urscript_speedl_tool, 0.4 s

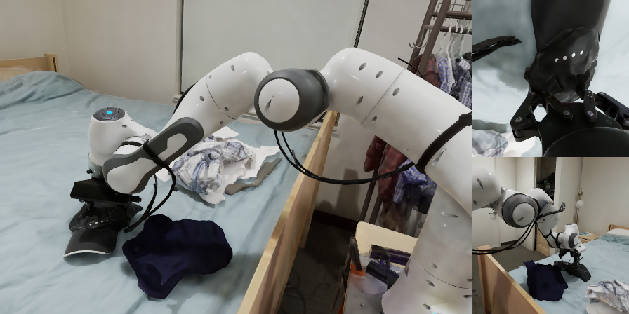R -339 558 759, -20 96 22, -98 -17 -13, 70. Camera 581, 4 42 91, 100 -9 0

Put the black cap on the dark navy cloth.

speedl(in_tool([0.000, -0.001, 0.000, 0.00, 0.00, -0.01]), a=5)
rq_move(232)
